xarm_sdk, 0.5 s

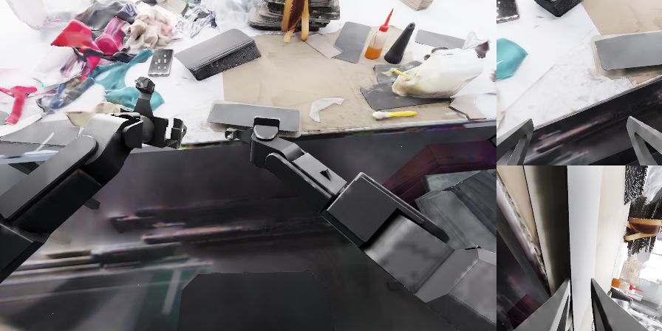R 651 -40 44, 84 -13 -52, 51 -7 85, 21. L 597 228 116, 68 -20 -70, -28 -96 0, 99. Base. Camera 221 22 553, 50 -1 -86, -2 -100 0
right.set_servo_cartesian([650.9, -39.6, 43.6, 121.3, 0.3, 81.4])
right.set_gripper_position(179)
left.set_servo_cartesian([596.8, 227.6, 116.5, 179.9, -45.3, -16.5])
left.set_gripper_position(841)
base.move(0.0, 0.0, 0.0)

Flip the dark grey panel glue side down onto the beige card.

right.set_servo_cartesian([596.5, -36.2, 50.7, 121.5, 1.5, 80.5])
right.set_gripper_position(188)
left.set_servo_cartesian([596.7, 227.5, 116.4, 180.0, -45.2, -16.6])
left.set_gripper_position(847)
